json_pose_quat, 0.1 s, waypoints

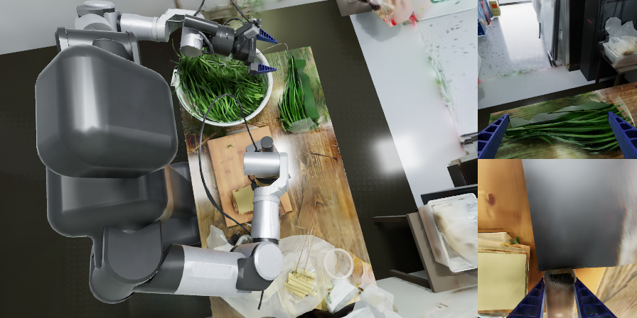R 354 -89 55, 10 -8 -99, 98 19 8, 31. L 440 332 252, 93 -23 -29, -25 -97 -1, 103. Camera 212 -190 1057, 5 23 -97, 98 -19 0
{"right": {"position": [0.354, -0.089, 0.055], "rotation": [0.063, 0.636, 0.769, -0.001], "gripper": 0.031}, "left": {"position": [0.440, 0.332, 0.252], "rotation": [0.069, 0.795, -0.105, 0.593], "gripper": 0.103}}

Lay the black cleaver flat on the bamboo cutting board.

{"right": {"position": [0.354, -0.087, 0.044], "rotation": [0.065, 0.633, 0.771, 0.002], "gripper": 0.000}}
